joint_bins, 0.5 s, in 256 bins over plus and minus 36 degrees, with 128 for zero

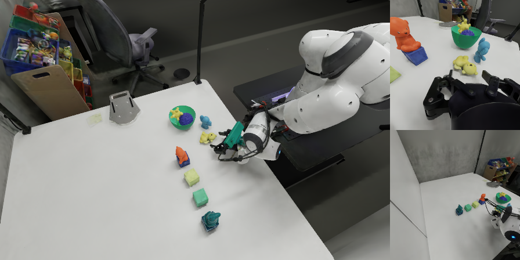R joints 52 59 -32 -131 -90 146 2, 446 -67 36, 43 -75 -50, -85 -53 7, 88. Camera 774 399 894, -24 -54 -81, -91 41 0

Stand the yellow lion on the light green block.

116 143 125 143 121 135 125 254
